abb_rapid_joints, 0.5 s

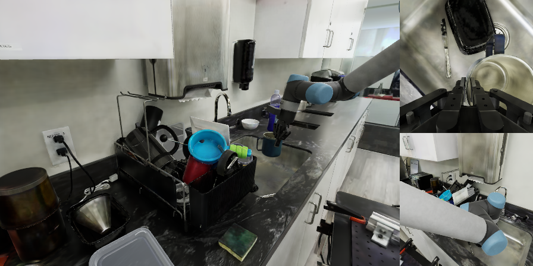R joints -213 -64 102 -129 -78 -79, 603 -168 93, 12 17 -98, 73 -69 -3, 7. Camera 279 684 453, 65 -68 -35, -73 -69 -1
MoveAbsJ [-212.7,-63.5,102.2,-129.3,-78.1,-79.0], vmax, fine, tool0;
g_MoveTo 6.8;

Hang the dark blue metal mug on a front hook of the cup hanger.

MoveAbsJ [-208.5,-72.8,96.2,-111.3,-73.1,-90.7], vmax, fine, tool0;
g_MoveTo 0.2;
